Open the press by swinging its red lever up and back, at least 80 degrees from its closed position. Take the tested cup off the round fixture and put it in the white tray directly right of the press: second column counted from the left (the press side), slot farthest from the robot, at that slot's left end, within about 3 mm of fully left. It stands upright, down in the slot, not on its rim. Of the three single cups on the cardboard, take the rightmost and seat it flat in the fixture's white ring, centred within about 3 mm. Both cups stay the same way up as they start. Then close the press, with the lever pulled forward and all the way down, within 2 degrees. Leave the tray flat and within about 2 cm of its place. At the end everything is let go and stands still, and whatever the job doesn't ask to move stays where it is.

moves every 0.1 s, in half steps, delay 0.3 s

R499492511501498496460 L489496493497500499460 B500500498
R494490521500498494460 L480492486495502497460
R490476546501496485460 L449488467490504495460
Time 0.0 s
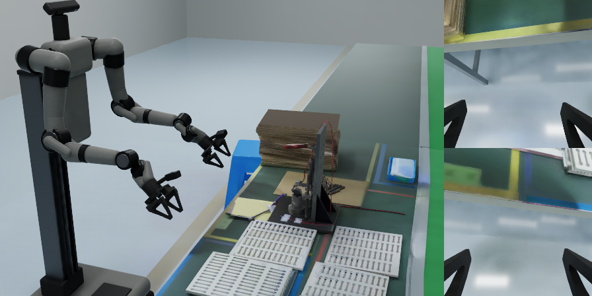C520 R464704641569564466472481406089e353654687 L505707772573567490467521408089e390654800

R485470566501492478460 L423488454485506494466
R480458591504488473469 L400488441481508494482
R475452599502488470486 L390490438480508492495e389528496
R477446605504488467500e429522558 L397488440480508492500e392520488
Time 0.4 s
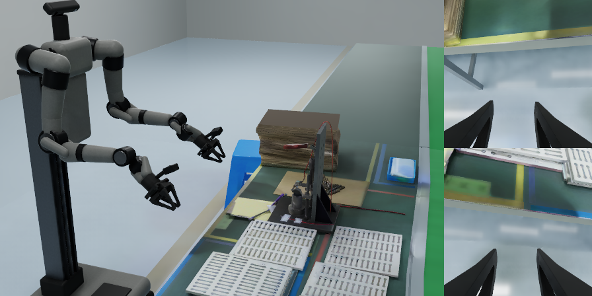C520 R464697649577556469473484405021e347656690 L497702765576562483467515407025e381657800

R474450604504488467500e435516562 L406490441481508494500
R478448604506488466500 L426488451485508494500
R480446610506486466500 L443486462490506495500
R479442600502488468500 L466490480494502496500e460500488
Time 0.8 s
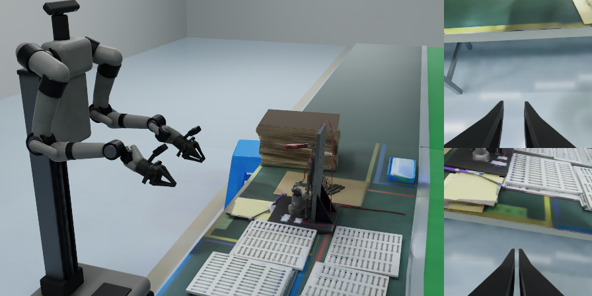C520 R460684669590536476479490403004e334660698 L476700754578555471463504407019e363661800

R478442596502490468500 L478494484e469500483
R480452585503490472500e467498541 L487498487
R481458576502492476500e476498540 L497494491
R487468561502494480500 L502494493
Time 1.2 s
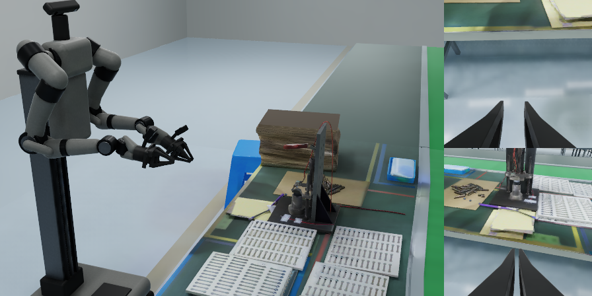C520 R457671691598512487487497401004e325661706 L468699749579551467462501408019e354661800

R490468550502494482500 L502494493
R493482528502498489500 L502496493
R494492521503498495500 L502496493e494502487
R495500510e496500518 L500496494e494502487
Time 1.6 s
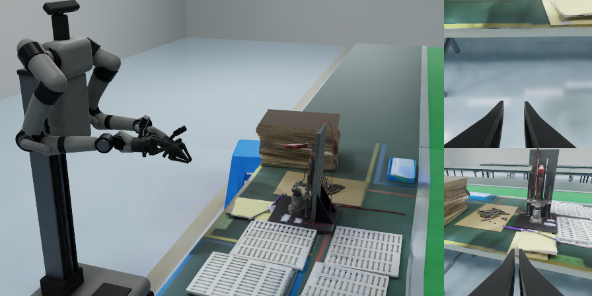C520 R455663704600497493493498400004e321660711 L468698749579551467462500408019e352661798

R495502504e495500516
R497502503
hold
hold
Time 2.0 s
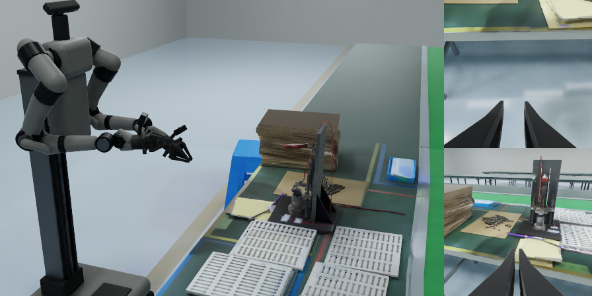C520 R454662706600496493493499400004e320660712 L468697748580550466461500408019e352661797

B505499500
B510499500
B515499500
B518498500
B519498500
B519497500
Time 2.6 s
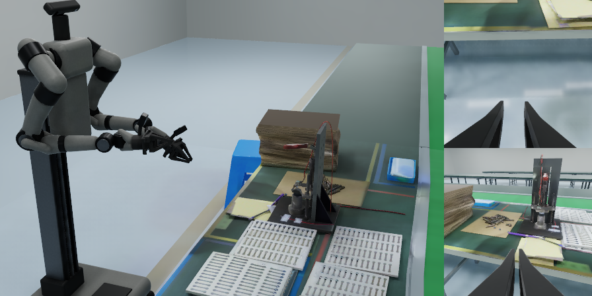C520 R455662706600495494494499400004e321660712 L469698748579551466461500408019e353661796

B519497500
B519497500
B519497500
B518498500
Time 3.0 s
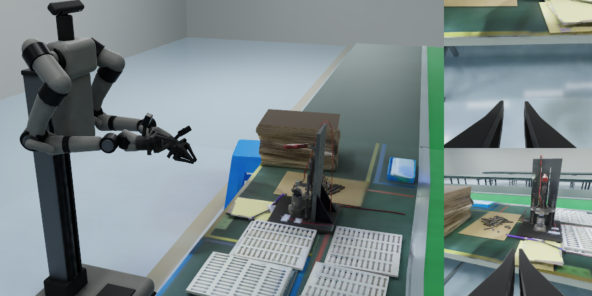C520 R460662704600495494494499400004e326660711 L474698746579550466461500408019e358661795

B518498500
B518498500
B519497500
B519497500
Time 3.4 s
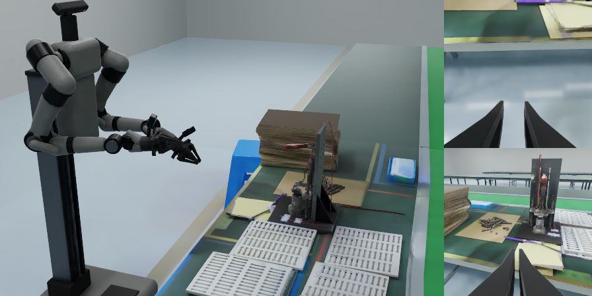C520 R464662702600495494494499400004e330660709 L478698744580550466461500408019e362661793

B519497500
B519497500
B519498500
B519498500
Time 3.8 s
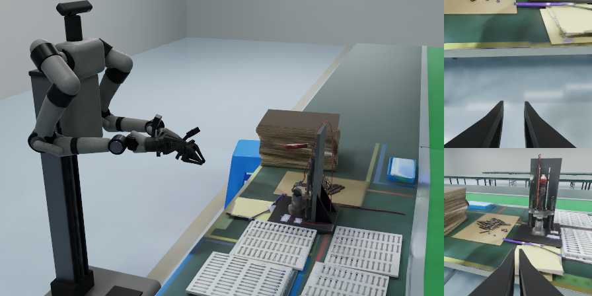C520 R469662700600495494494499400004e335660707 L483698742580550466461500408019e367661791

B519498500
B519497500
B519497500
B519497500
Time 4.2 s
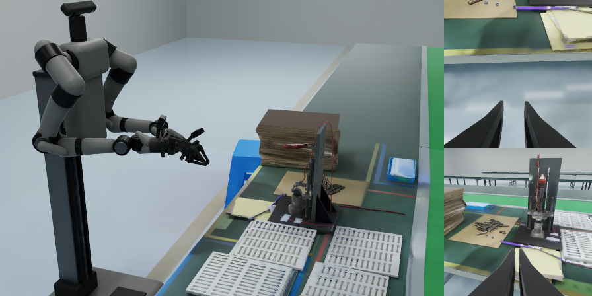C520 R473662698600495494494499400004e339660705 L487698740580550466461500408019e371661789

B518497500
B518498500
B518498500
B519498500
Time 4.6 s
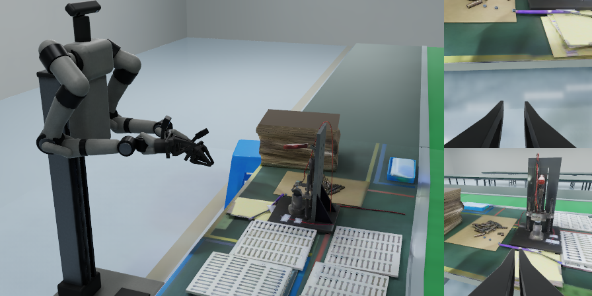C520 R478662696600495494494499400004e344660703 L492698738580550466461500408019e376661787

B519497500
B519497500
B519497500
B519497500
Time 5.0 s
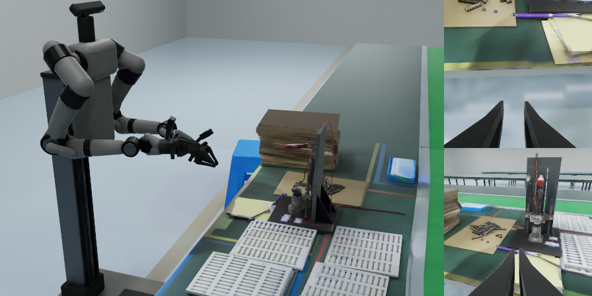C520 R482662694600495494494499400004e348660701 L496698736580550466461500408019e380661785

B519498500
B519498500
B519498500
B519497500
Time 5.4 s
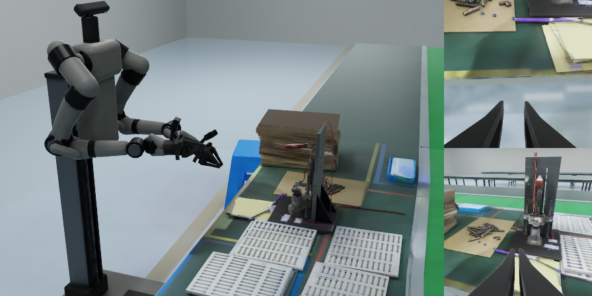C520 R487662692600495494494499400004e353660699 L501698734580550466461500408019e385661783

B519497500
B518497500
B518497500
B518498500
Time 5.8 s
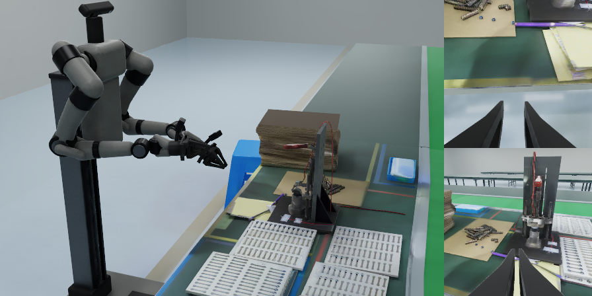C520 R491662690600495494494499400004e357660697 L505698732580550466461500408020e389661781

B519498500
B519498500
B519497500
B519497500
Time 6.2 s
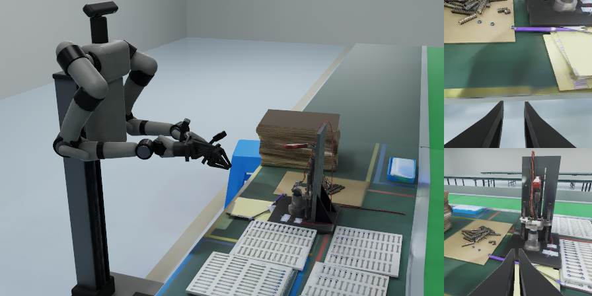C520 R496662688600495494494499400004e361660695 L510698730580550466461500408020e394661779

B519497500
B519497500
B519498500
B519498500
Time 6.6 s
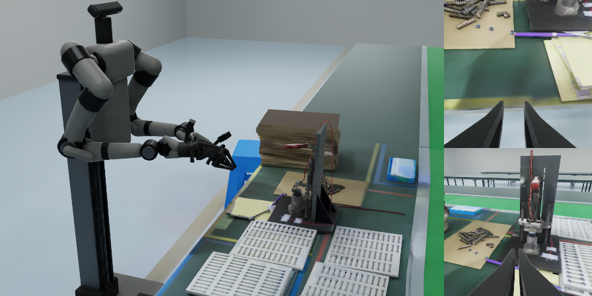C520 R500662686600495494494499400004e366660693 L514698728580550466461500408019e398661777

B519498500
B519497500
B518497500
B518497500
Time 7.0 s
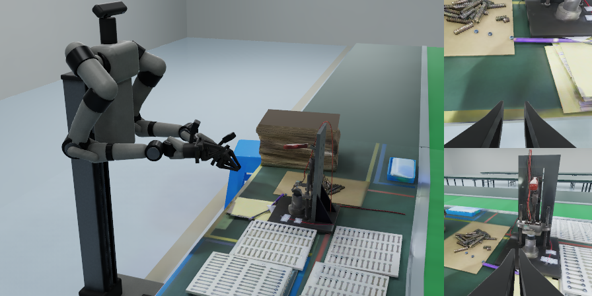C520 R505662684600495494494499400004e371660691 L519698726580550466461500408019e403661775

B518497500
B519497500
B519498500
B519498500
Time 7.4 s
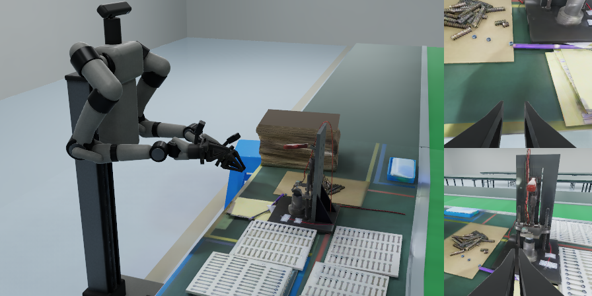C520 R509662682600495494494499400004e375660689 L523698724580550466461500408019e407661773

B519498500
B519497500
B519497500
B519497500
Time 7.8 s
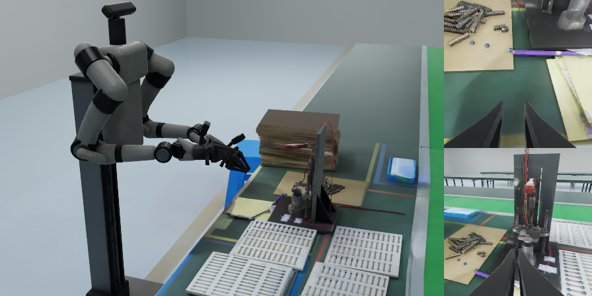C520 R514662680600495494494499400004e379660687 L528698722580550466461500408020e412661771

B519497500
B519498500
B519498500
B519498500
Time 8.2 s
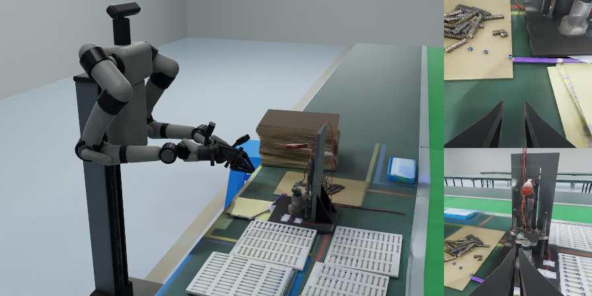C520 R518662678600495494494499400004e384660685 L532698720580550466461500408020e416661769

B518497500
B518497500
B518497500
B519497500
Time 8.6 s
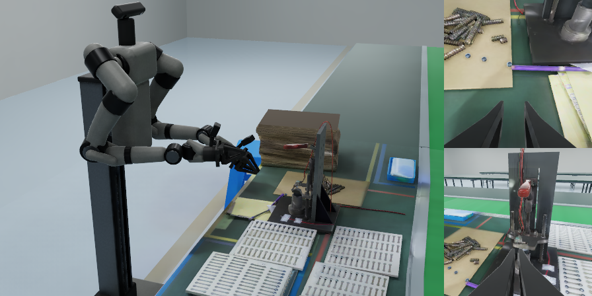C520 R523662676600495494494499400004e388660683 L537698718580550466461500408019e421661767

B519498500
B519498500
B519498500
B519497500
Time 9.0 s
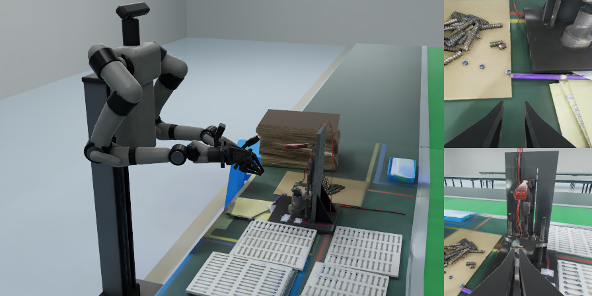C520 R527662674600495494494499400004e393660681 L541698716580550466461500408020e425661765

B519497500
B519497500
B519497500
B519498500
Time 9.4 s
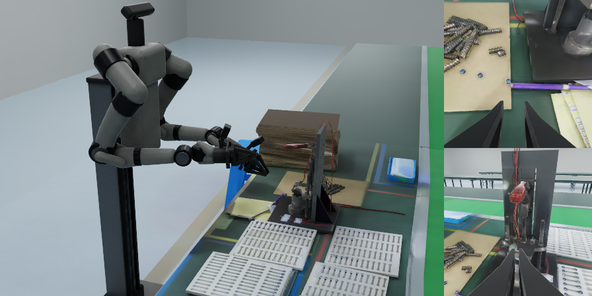C520 R532662673600495494494499400004e397660679 L546698714580550466461500408020e430661763

B518498500
B513498500
B509498500
hold
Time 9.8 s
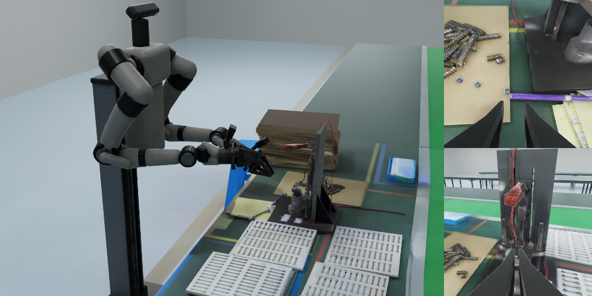C520 R536662671600495494494499400004e402660677 L550698712580550466461500408020e434661761

hold
hold
hold
hold
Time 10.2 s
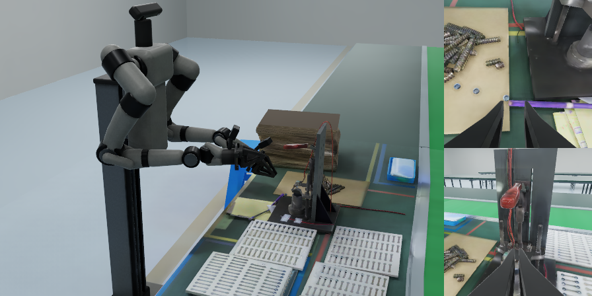C520 R538662670600495494494499400004e404660676 L552698711580550466461500408020e436661760

R513500500
R526502502
R558504503499500504500
R544502506e544504498 Le497500499
R556496504e554504505
R565504505499500504500
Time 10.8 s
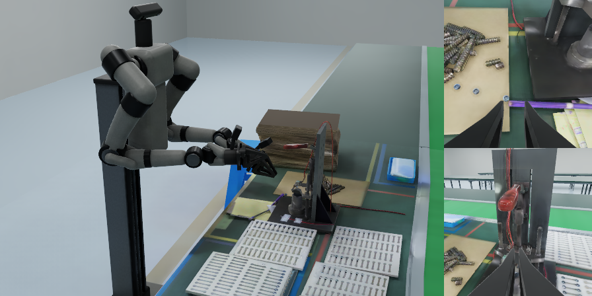C520 R543662670600496493493500400004e409661677 L552698711579550466461500408020e436661760

R576502506500500506500
R553480507 L504504501502500506500
R532472508 L509506501504498511500
R511464507e512498511 L518508498508494525500
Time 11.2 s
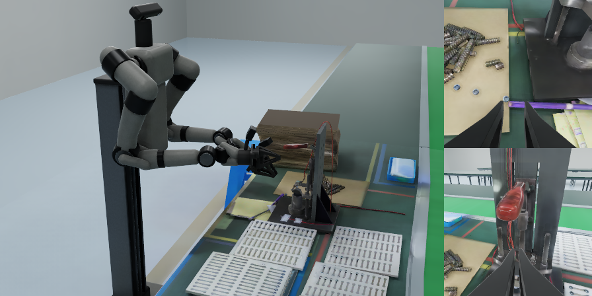C520 R555662670600498493493499400004e419662677 L552697711580550466461500408020e437661759

R501454502e504498511 L529506499512492534500
R508430497 L536502494512490534500
R518418496 L534502495512490534500e577494434
R533412491 L530508496512488536500e577488427
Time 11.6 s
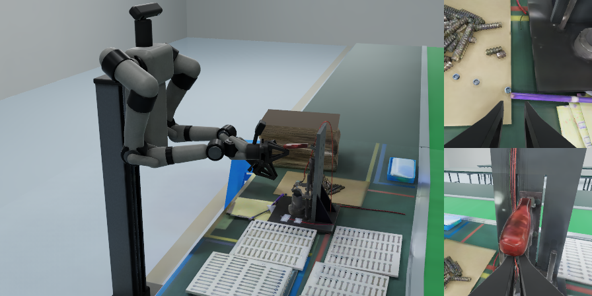C520 R558657671600501493493499400004e425661678 L554701712570566472464500407020e443661755

R542416486 L530510496510486537500
R551428483 L530512494510484537500
R559436480 L528512497510482535500
R559452480 L525510492508484531500
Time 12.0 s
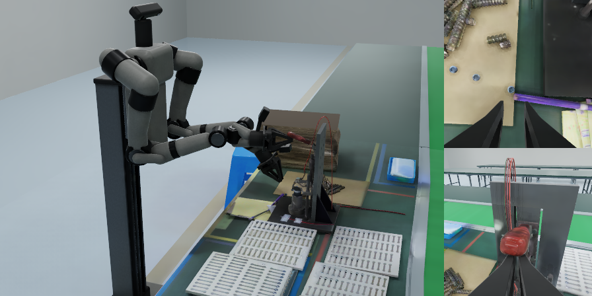C520 R563644669600501493493500400004e431660678 L559704711551585483471498404020e459659742

R555464481 L520510491508486529500
R544478485 L515518493505490520500
R537484490 L511522494501496510500
R527488493 L504522499e507488478
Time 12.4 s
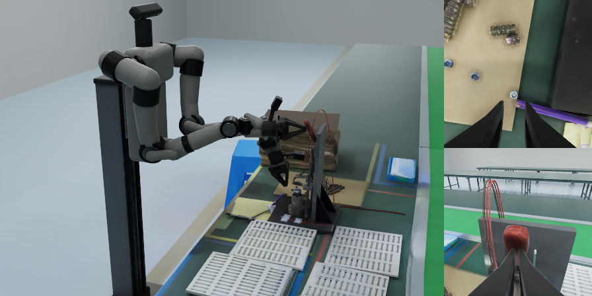C520 R574635665600500493493499400004e442657677 L563709710530595494483499401020e473653731

R521490495 L499524504e497494480
R514490497 L501512496
R508492499 L498506494
R504492501
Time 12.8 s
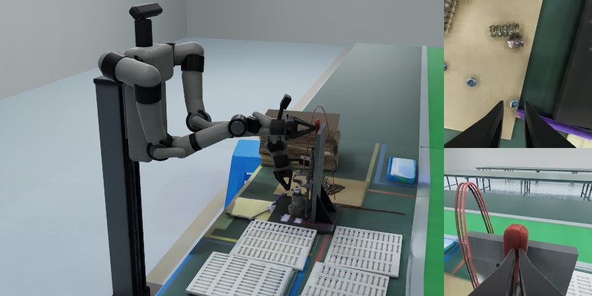C520 R579634663600500493493499400004e448655676 L565712710526597496485500401020e478649726

R503494501
R503496501
R503496501
R503496501
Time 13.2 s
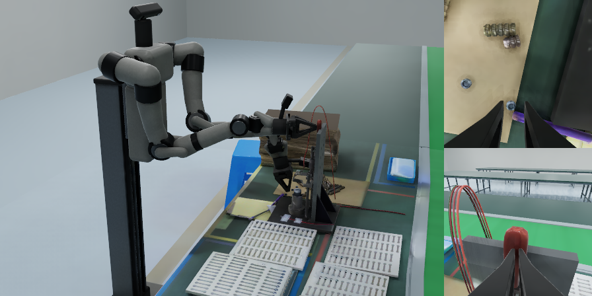C520 R580634663600499493493499400004e449655676 L564713710525597495485499401020e478648725

R503496501
hold
hold
hold
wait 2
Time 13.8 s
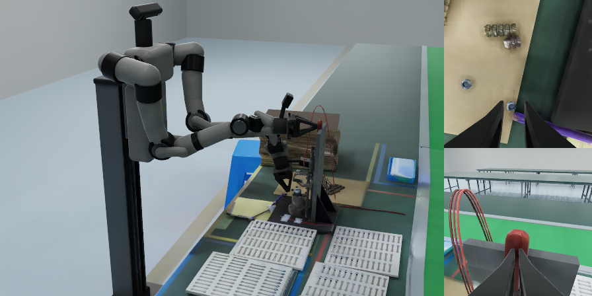C520 R580633663600499493493499400004e449655676 L564713710526597495485499401020e478649725

R488506502501500504515
R477512506500502506515
R446522514499502511509
R421536523501502515500
R405560518501504521500
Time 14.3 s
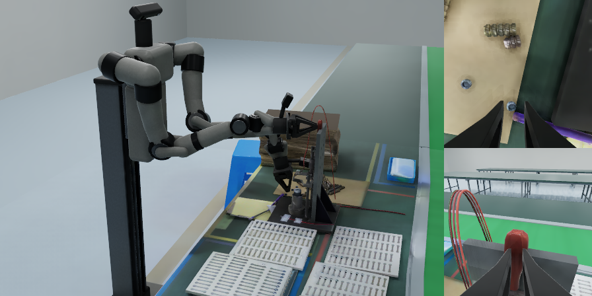C520 R579632664600499493493500400018e446656676 L564713710526597495485499401020e478649725

R401578519500506525500
R438556511499504517500e441512495 Le499498492
R467576507499504517500
R485552501498504511500e483502493 Le499498496
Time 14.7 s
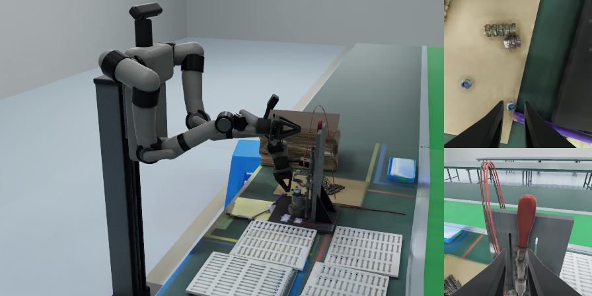C520 R562641669599511492492501400019e435659677 L564713710526597495485499401020e478648725

R480584503499504517500
R484560501500504513500e482502496 Le499498498
R487588498500504519500 L501506504
R494560496500504513500e495500498 L501506504e497500499
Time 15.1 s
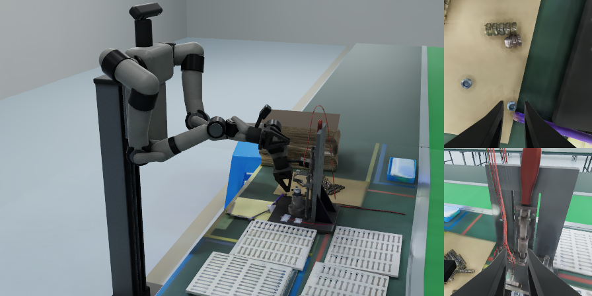C520 R558651670598518491491500400019e428661677 L564713710526597496485500401020e478648725

R494586496499504515500 L496512508
R496554495499504509500e496500501 L497510503e498502501
R494574494501504515500e499500511 L495512504
R494540496501504508500e500500500 L497508503e498500501
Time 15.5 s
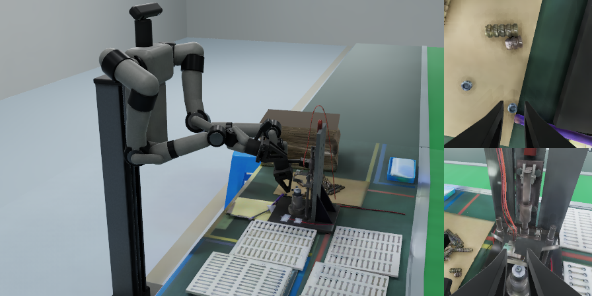C520 R557665671596527491490500400019e427661677 L565714710526596495485499401020e478648725

R497560497499504511500 L498512505
R497542499499502509500e501500497 L498510505e500500500
R504546494498502507500 L497510503
R506522492e508498497 L499506503e499500498
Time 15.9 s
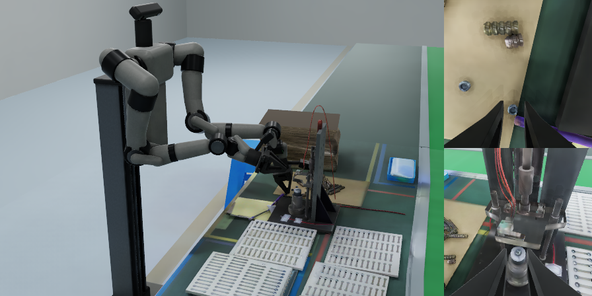C520 R557676671594533490489500401019e427661677 L564716710526596495485499401020e477649725

R510534492499502504500 L499510503
R513526494 L501512502
R513522494 L498512501
R507506496 L498508501
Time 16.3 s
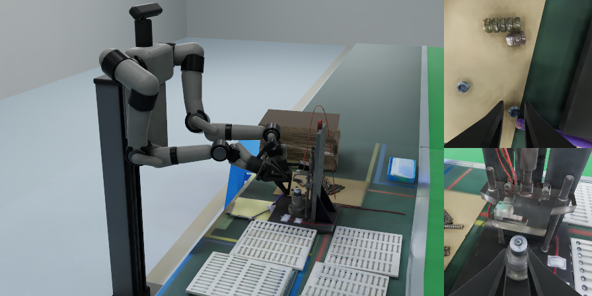C520 R558683671593536490489499401019e429661677 L564717711526596495485499401020e477648725

R501500496 L498508501
R498500494 L498506501
R498502494 L498506501
R498502494 L496508501
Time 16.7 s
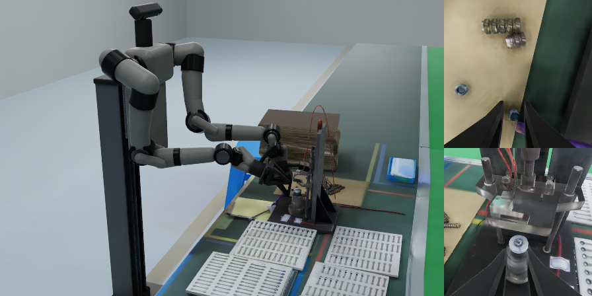C520 R560686671592537490489499401019e431660677 L564718711526596495485499401020e478648724

R498502494 L497506503
L496506501
L496508501
L496506501
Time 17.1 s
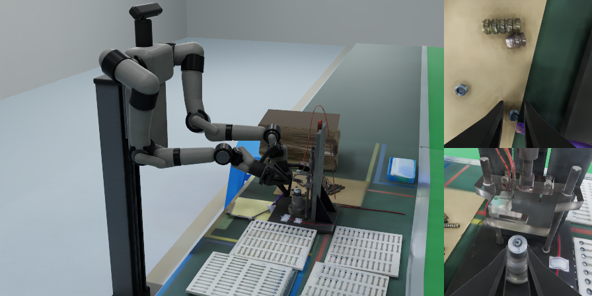C520 R560686670592537489489499401019e431660677 L565718710526596495485499401020e478648724

L496508501
L497508503
L497506503
L496506501
L494504502
L492502503
L492502503
L491504503
L492504503503500501480
L494504502503500501480
L496504499501500502493
L494504500501500502493
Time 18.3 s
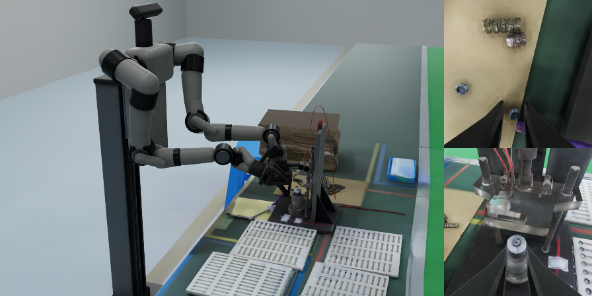C520 R560686670592537489489499401019e431660677 L564718711527596496485500401008e477649724

L496502499501500502493
L496502501
hold
hold
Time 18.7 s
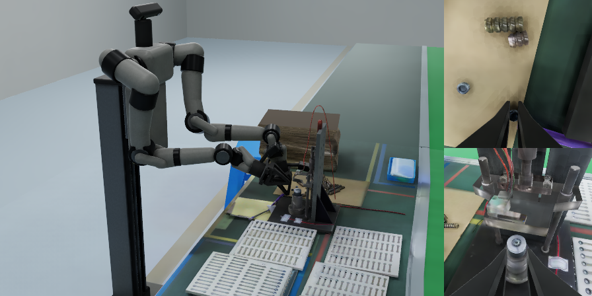C520 R560686670592537489489499401019e431660677 L564718711527596496486500401008e477649724

hold
L499496504
L501492508
L509492520
L516492528
L516496528
